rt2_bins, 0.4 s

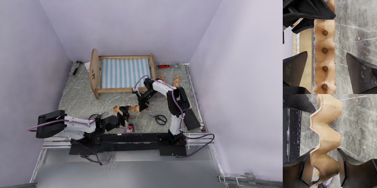R 215 -63 78, -43 68 -59, 86 13 -49, 42. L 167 20 104, 57 -75 -33, -50 0 -87, 80. Camera -193 -20 974, 51 -5 -86, 0 -100 6

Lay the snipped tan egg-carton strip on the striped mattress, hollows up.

0 128 128 128 128 127 128 138 142 127 118 128 129 126 19
